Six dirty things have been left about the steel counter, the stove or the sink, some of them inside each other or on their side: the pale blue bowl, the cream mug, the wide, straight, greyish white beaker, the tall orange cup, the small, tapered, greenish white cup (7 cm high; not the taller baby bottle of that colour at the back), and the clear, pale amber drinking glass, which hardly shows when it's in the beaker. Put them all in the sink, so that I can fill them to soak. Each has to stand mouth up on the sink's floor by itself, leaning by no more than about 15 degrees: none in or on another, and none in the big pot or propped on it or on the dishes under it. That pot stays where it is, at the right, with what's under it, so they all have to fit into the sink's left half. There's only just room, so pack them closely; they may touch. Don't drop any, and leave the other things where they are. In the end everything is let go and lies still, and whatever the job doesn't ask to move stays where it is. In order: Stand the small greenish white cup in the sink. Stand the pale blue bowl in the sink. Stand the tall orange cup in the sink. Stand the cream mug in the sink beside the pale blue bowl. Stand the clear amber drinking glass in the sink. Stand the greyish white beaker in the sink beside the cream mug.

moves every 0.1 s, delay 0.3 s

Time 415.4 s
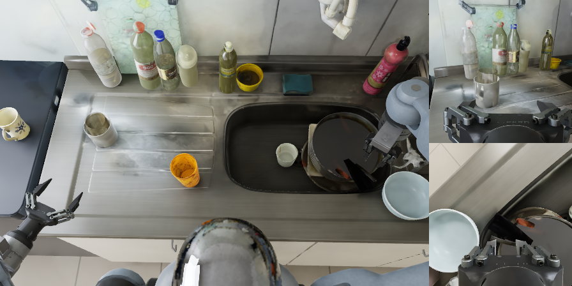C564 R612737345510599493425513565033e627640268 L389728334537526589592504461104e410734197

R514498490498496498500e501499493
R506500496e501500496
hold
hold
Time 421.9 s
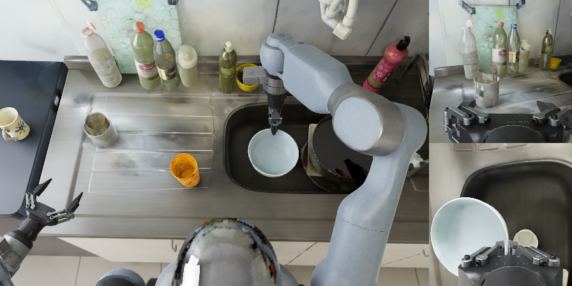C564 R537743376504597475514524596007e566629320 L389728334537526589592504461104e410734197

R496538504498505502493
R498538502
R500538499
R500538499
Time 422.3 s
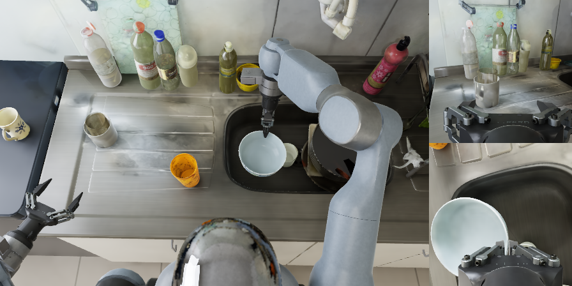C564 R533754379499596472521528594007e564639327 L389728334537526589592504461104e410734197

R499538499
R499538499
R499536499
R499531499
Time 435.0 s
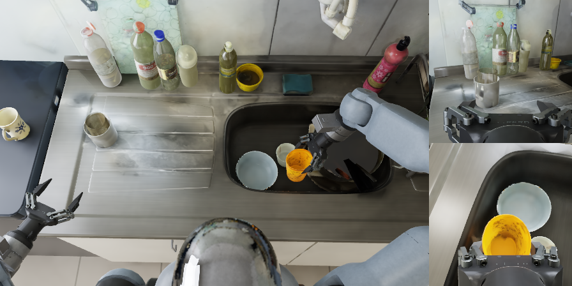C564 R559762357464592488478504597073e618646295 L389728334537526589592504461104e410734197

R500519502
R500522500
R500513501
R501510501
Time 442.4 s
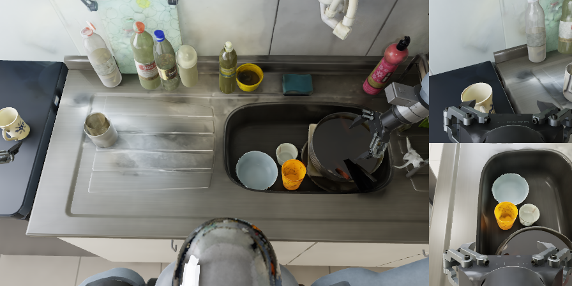C564 R590726357460592496506506600102e627641272 L335724374517552584594518470104e366708235

L484501507494498497500
L486501506495499497500e494473516
L489501505496499498500e495477513
L489504502496499499500
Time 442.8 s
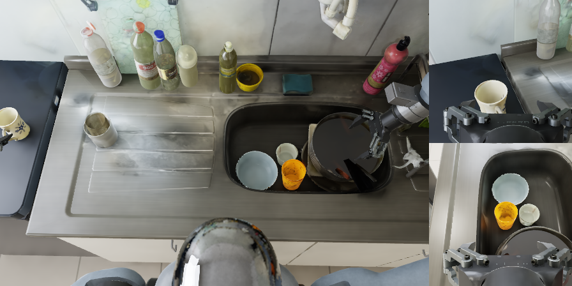C564 R590726357460592496506506600102e627641272 L328724379518559579595510471104e361696245

L492503502497499499500
L493501502498499499500
L494502502498500499500
L494501502498500499500
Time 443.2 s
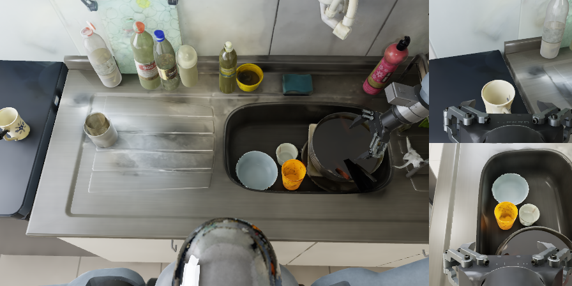C564 R590726357460592496506506600102e627641272 L324724381519563576596505471104e359687251

L494501502
L496502501
L498502500
hold
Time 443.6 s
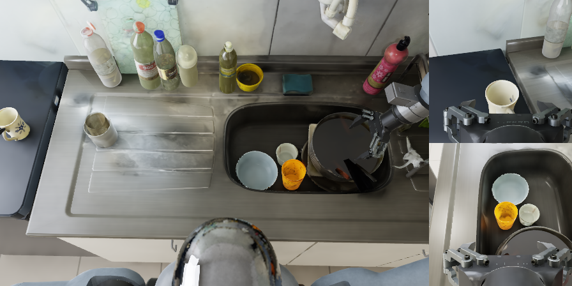C564 R590726357460592496506506600102e627641272 L322723382520564574596503471104e359684254

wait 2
L501512508
L503524517
L504532520
L504533519
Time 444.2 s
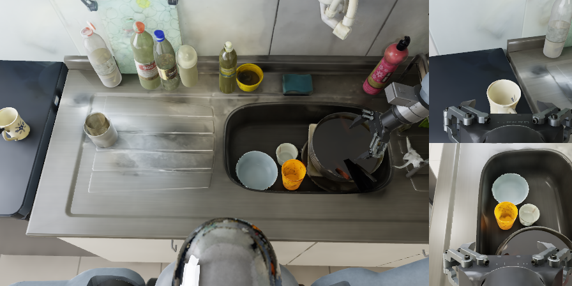C564 R590726357460592496506506600102e627641272 L322724383520564575596503472104e359682256

L504532519
L502526513
L500518508
L498509503498500500460
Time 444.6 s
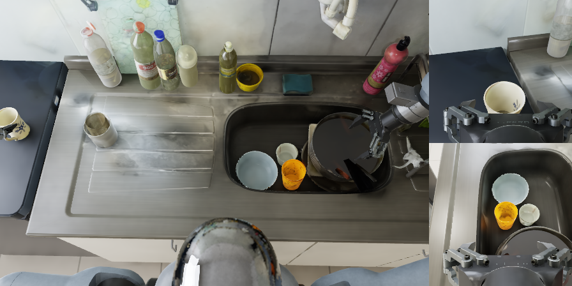C564 R590726357460592496506506600102e627641272 L325734393520563575596503471104e359675263

L499504501499500500460
L498500500500500500460
L499501499500500500474
L500501499500500500478
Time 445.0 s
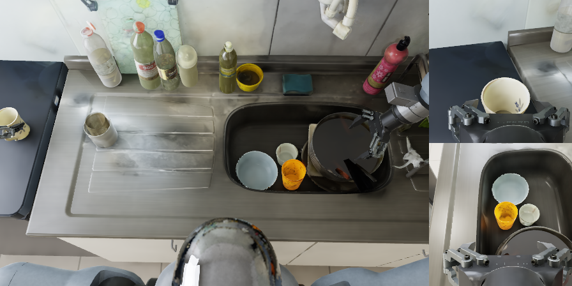C564 R590726357460592496506506600102e627641272 L325740396520565574596503471076e361671270

L500501499500500500478
L500501499500500500478
L500492499
L500484499
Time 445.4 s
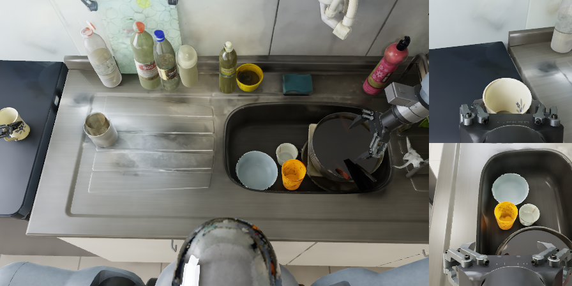C564 R590726357460592496506506600102e627641272 L325740396520564574596503471072e361671270

L501468502
L503455505
L503466506
L503484505
L502498501
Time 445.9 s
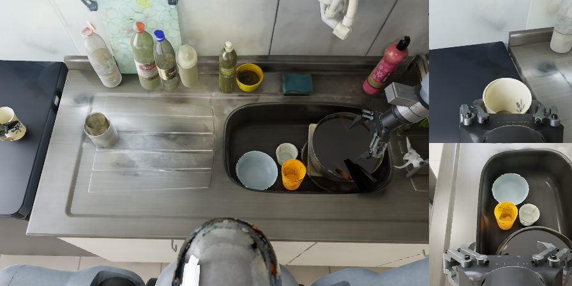C564 R590726357460592496506506600102e627641272 L324732395520566572596503471072e360671268

L501497501
L501497501
L500498501
hold
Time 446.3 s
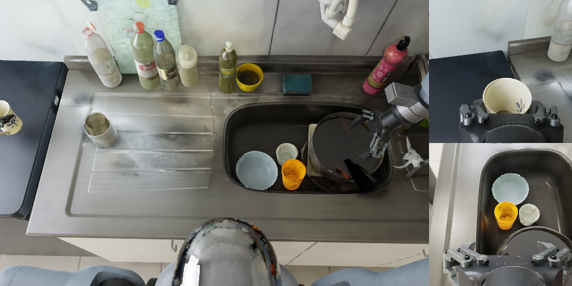C564 R590726357460592496506506600102e627641272 L325729395520565573596503471072e360671267

hold
hold
hold
L508488506502501500490
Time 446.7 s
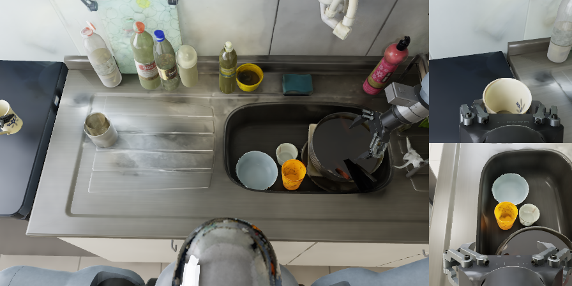C564 R590726357460592496506506600102e627641272 L325728395520565574596503471072e360671267

L517476511505503500490
L534466516507505501490
L544464516508506501490
L547469514507506500490
L540477510505505501490
L536483507504504501490
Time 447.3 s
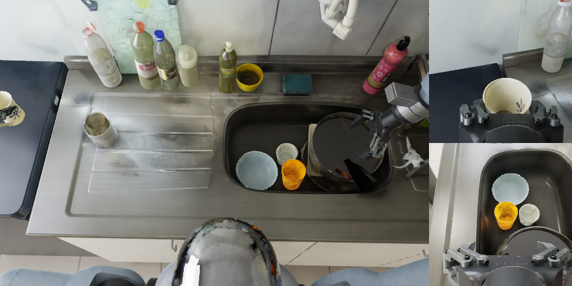C564 R590726357460592496506506600102e627641272 L333719399522560577595506468072e360673264

L536484507504503500490
L538485506504503500490
L538486505504503501490
L538487504504504501490
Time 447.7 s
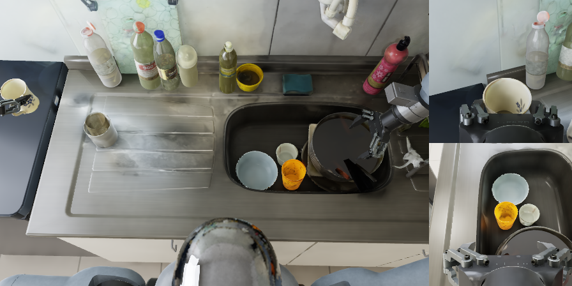C564 R590726357460592496506506600102e627641272 L348710403526555580593509463072e359677260

L539488504503504501490
L538489504503503501490
L539489503503503501490
L540491502502503500490
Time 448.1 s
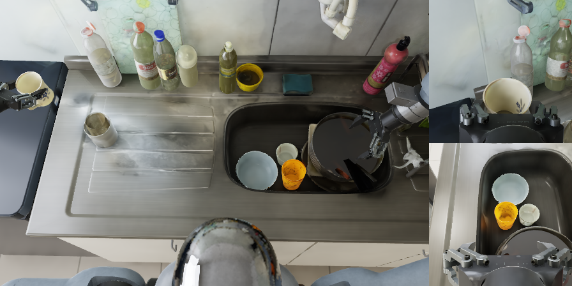C564 R590726357460592496506506600102e627641272 L362705405529551581591512460072e359680257

L540491502502503501490
L539492502503503501490
L540492502503503501490
L539494501502503501490
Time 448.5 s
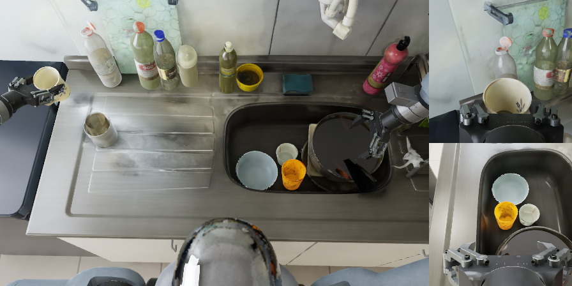C564 R590726357460592496506506600102e627641272 L376702406531548582590514458072e359681256

L539495500501503501490
L539496501
L539497501501502501490
L540498500501503501490
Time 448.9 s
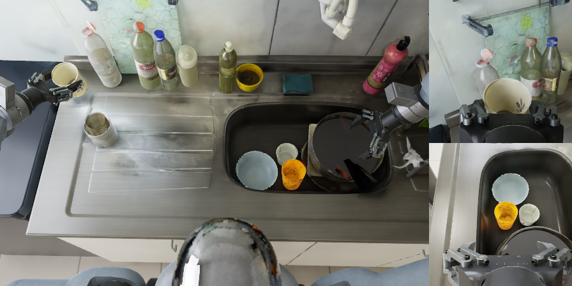C564 R590726357460592496506506600102e627641272 L391698407533546583588516456072e359681257

L540500499501503501490
L540499500501503502490
L540500499501503501490
L540500499501503501490
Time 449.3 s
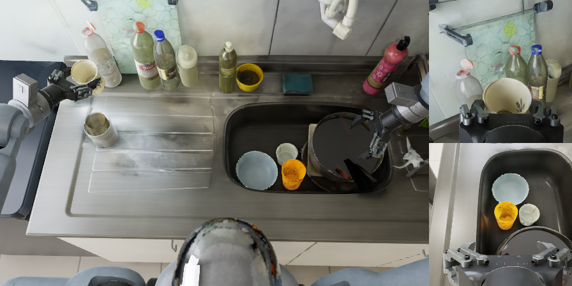C564 R590726357460592496506506600102e627641272 L405696408535545583587518454072e359678259

L539501499
L539500499501502501490
L539501499501503501490
L538502499500503501490
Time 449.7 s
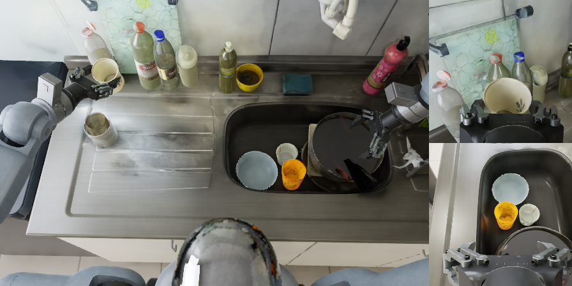C564 R590726357460592496506506600102e627641272 L421696408536544582586519452072e359673263

L538502499
L538502499500502501490
L539501499501503501490
L538502499500502501490
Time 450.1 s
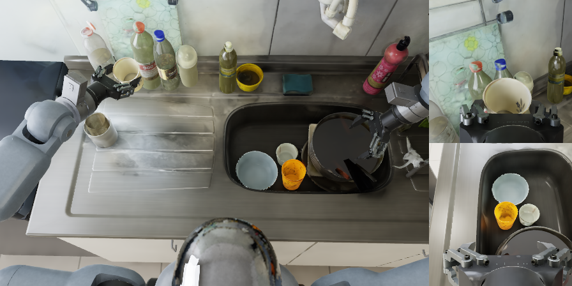C564 R590726357460592496506506600102e627641272 L437696408538544581584520450072e361665269

L538502498500502501490
L538502498500503501490
L537503499
L537503499500502501490
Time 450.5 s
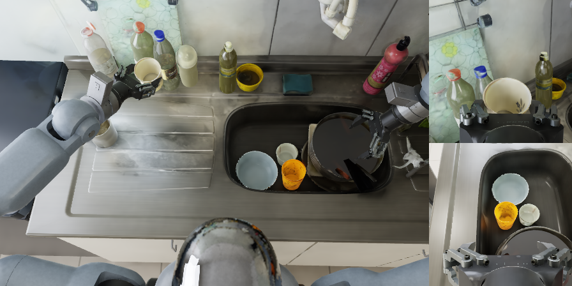C564 R590726357460592496506506600102e627641272 L453696407540544580582521447072e364658277

L537503498
L536504499500502501490e517481523
L537505499499503501490e518481524
L535506499
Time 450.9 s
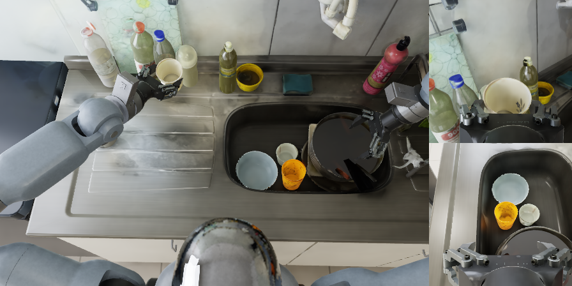C564 R590726357460592496506506600102e627641272 L467697407542545579581521445072e370651286

L534506500499501501490
L536506499499502501490
L536506500
L534506501499501500490
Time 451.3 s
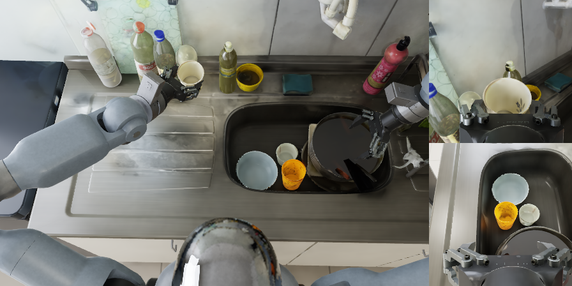C564 R590726357460592496506506600102e627641272 L481699406543547577579521443072e376645295

L534508500499502500490
L533507501499502500490
L533509501498502501490
L534508501
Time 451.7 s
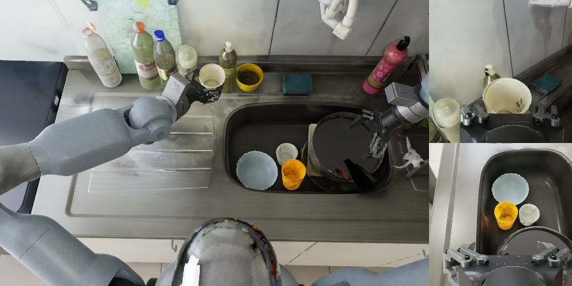C564 R590726357460592496506506600102e627641272 L496702405545548575578520440072e386641305

L533508501499501500490
L532511500498502500490e522505521
L532512502498502500490e523507521
L531514501497501500490
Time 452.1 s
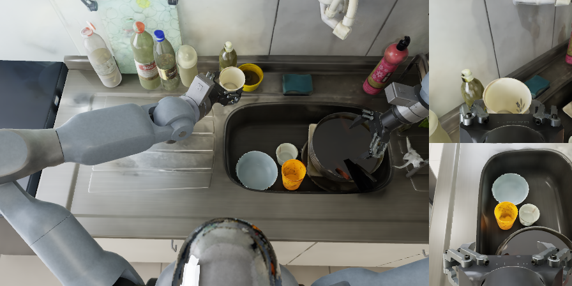C564 R590726357460592496506506600102e627641272 L510706405547551572576519438072e396639314

L531515501497501500490
L531515502498501500490
L530516502497501500490
L528519501496502500490
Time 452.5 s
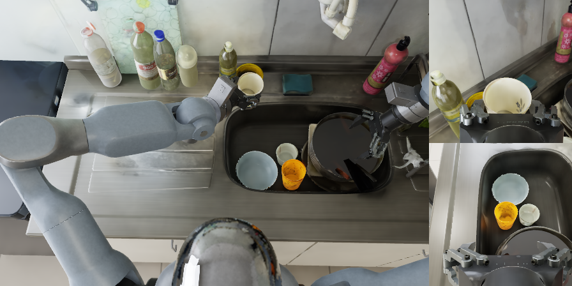C564 R590726357460592496506506600102e627641272 L524712404549554569574516435072e406641322

L526520502497502500490
L525523502496501500490
L523526501495502500490
L520528502496502500490
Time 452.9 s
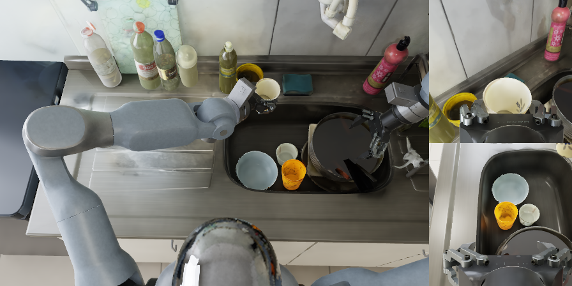C564 R590726357460592496506506600102e627641272 L536720403551557564572513432072e417643329

L516530503496501500490e514524513
L512534502495501500490e509528512
L507536502495501500490
L504536503496501500490
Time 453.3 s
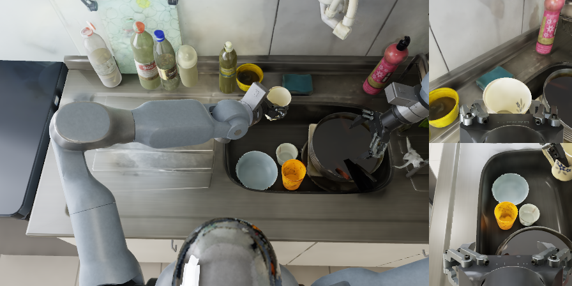C564 R590726357460592496506506600102e627641272 L546730402553561559570508429072e425649334

L501537502
L498537503
L498538501e501531505
L498538501e500533505
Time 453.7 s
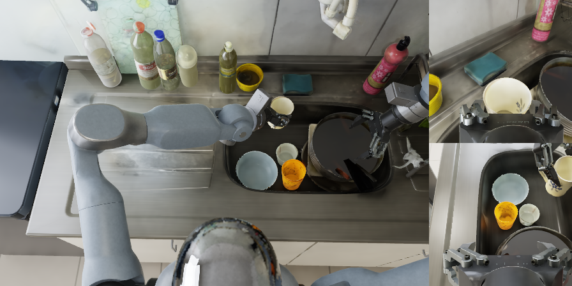C564 R590726357460592496506506600102e627641272 L550744402554565554568504427072e429659338

L497539501
L498537503
L498536501
L498531501e501527501
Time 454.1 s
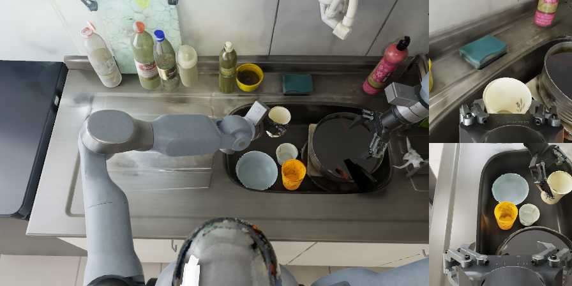C564 R590726357460592496506506600102e627641272 L550759402554565554568503427072e430670340

L498526502e499525500
L498521501
L498515502
L499509501
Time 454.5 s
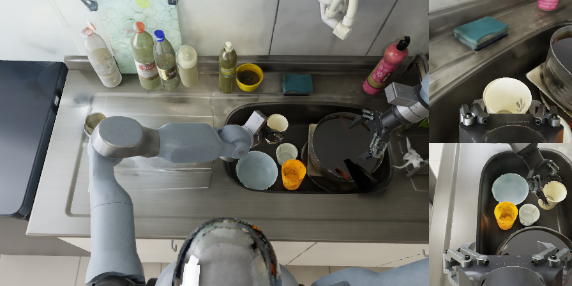C564 R590726357460592496506506600102e627641272 L550773402554565554568504427072e432679340

L498509501
L499508501
L499509500
L499508500
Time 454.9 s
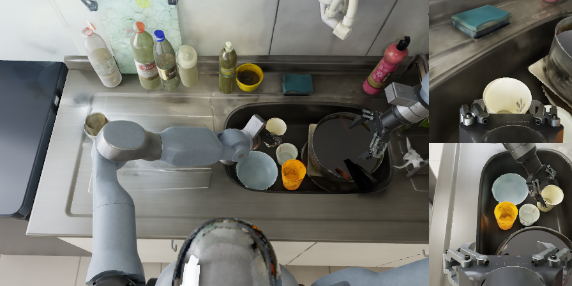C564 R590726357460592496506506600102e627641272 L549778403554565554569503427072e432684340

L499507501
L499507501
L499507501
L499505501
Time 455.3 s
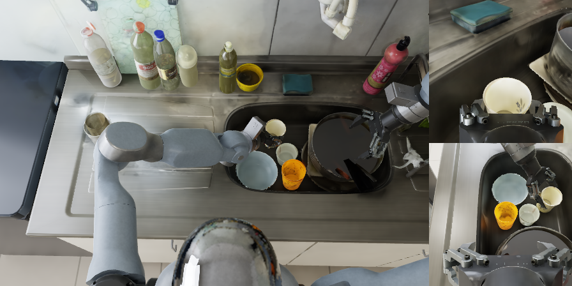C564 R590726357460592496506506600102e627641272 L549781403554565554569503427072e433686340

L499503500
hold
hold
hold
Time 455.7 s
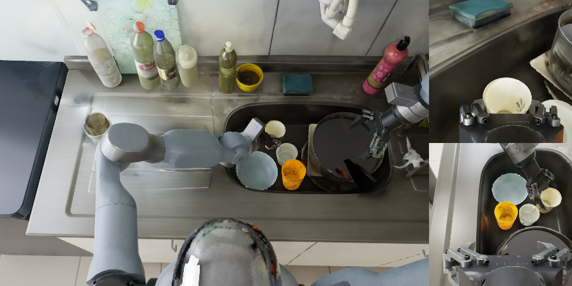C564 R590726357460592496506506600102e627641272 L549783403554565554569503427072e434687340

L499501500500500500520
L499501500500500500520
L499501500500500500518
L499501500500500500506
hold
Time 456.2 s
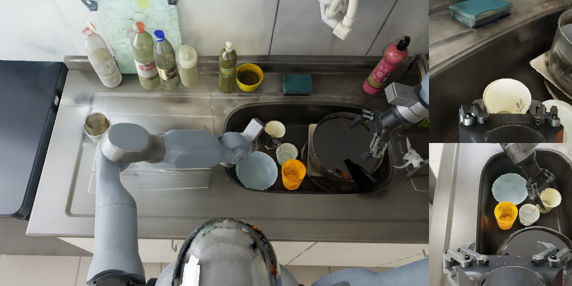C564 R590726357460592496506506600102e627641272 L549783403554565554569503427086e434687340

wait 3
L499491500
L500481500
L501458500
L502442499
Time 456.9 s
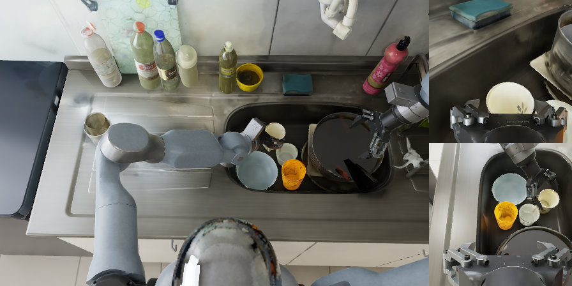C564 R590726357460592496506506600102e627641272 L549782403554565554569503427091e433685340

L503434500501500500512
L504436499500501500512e485475496
L503445497500501500509e486482496
L501452500
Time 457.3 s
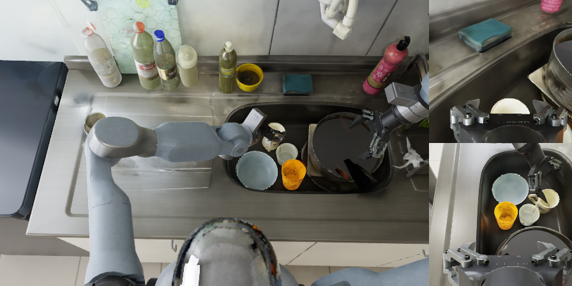C564 R590726357460592496506506600102e627641272 L548766403553565554569503428093e429678340

L503474497
L502489499
L500501498
hold
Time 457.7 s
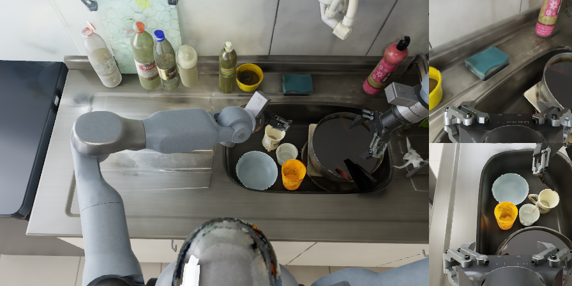C564 R590726357460592496506506600102e627641272 L549745404554565554569504428103e425669338

hold
L491499503501499501500e496497498
L468493514505494503500e486487494
L435483529510488505500e473473487
L405473535513482506500e461461478
L377465532514477506500e452455467
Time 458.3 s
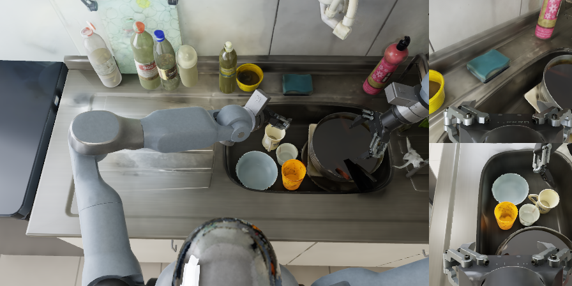C564 R590726357460592496506506600102e627641272 L546745404552565556570505429103e422666337

L358459520514473506500e447454456
L346457502513469504500e444459446
L346461479512466500500e445467439
L354470456509465497500e448477434
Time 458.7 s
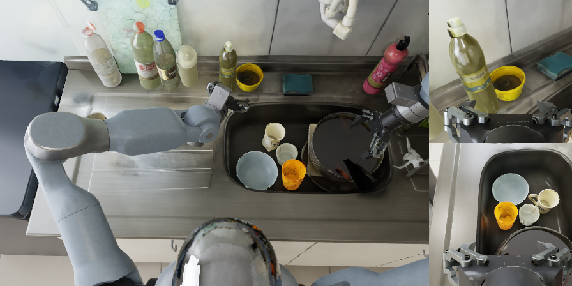C564 R590726357460592496506506600102e627641272 L502733419526555579587523456103e407653327

L373483436505467493500e453489433
L396494426503469490500e458499436
L423506424501473489500e467508445
L449512431500478490500e475512456
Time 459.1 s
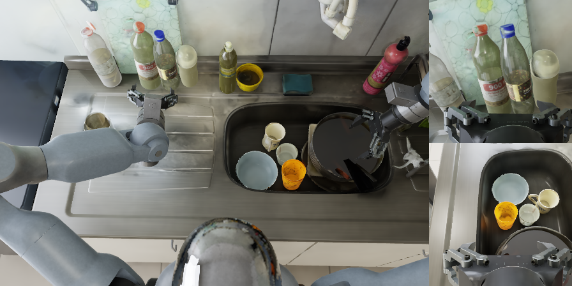C564 R590726357460592496506506600102e627641272 L438719410482543589597525508103e385641303

L470513445499484491500e482512468
L486509467499491494500e490508481
L496502487500497497500e496503492
L500499498
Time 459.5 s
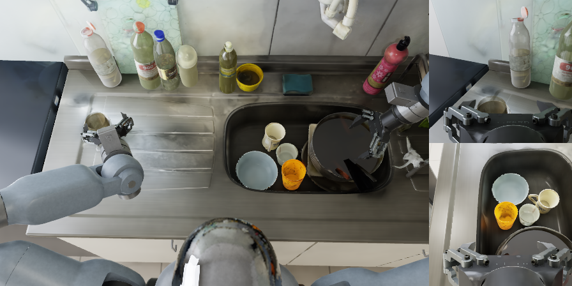C564 R590726357460592496506506600102e627641272 L407722383456546577589511544103e371644283

hold
hold
hold
L494508511
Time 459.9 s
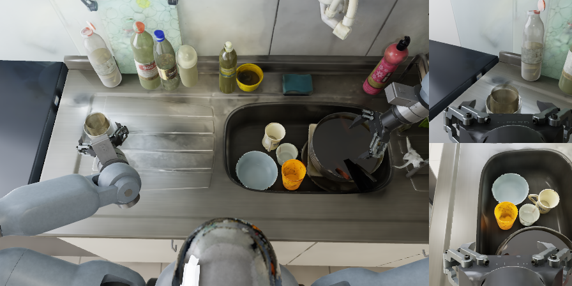C564 R590726357460592496506506600102e627641272 L405723377454549575587508548103e369645279

L487517520501500500500
L481523525
L482524525e507499519
L483521525e507501518
L486515518
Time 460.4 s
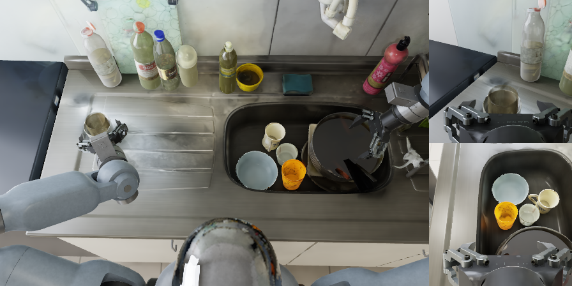C564 R590726357460592496506506600102e627641272 L403728382455548575588507548103e370646281

L489510513
L495504508501500500460
L498501504501500500460
L500499501501500500460
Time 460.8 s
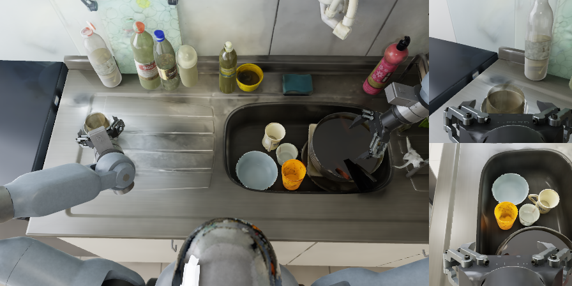C564 R590726357460592496506506600102e627641272 L397735390455548575587508548103e372647287

L499499501501500500469
L500500501500500500481
L500500501500500500481
L500500501500500500481
